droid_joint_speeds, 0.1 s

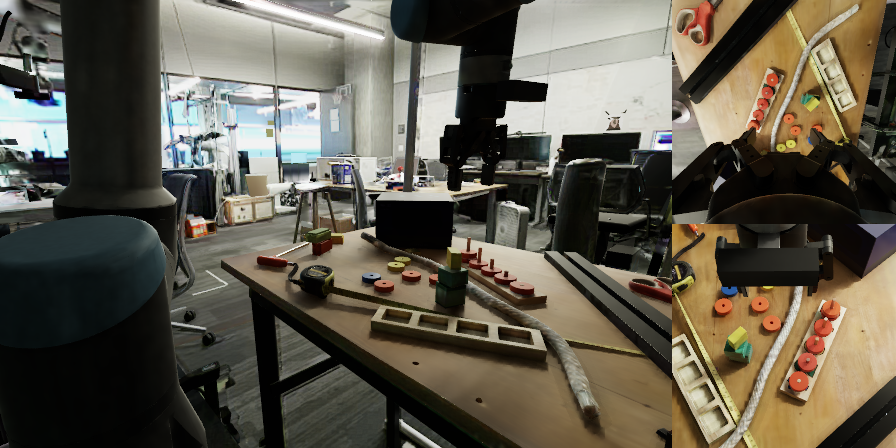R joints -197 -84 101 -108 -86 77, 543 -7 189, 3 7 -100, -100 7 -3, 85. Camera -1 -319 250, 61 76 -21, 78 -63 -2

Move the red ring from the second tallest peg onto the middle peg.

[0.10, 0.36, -0.10, -0.30, 0.05, 0.68, 0.00]
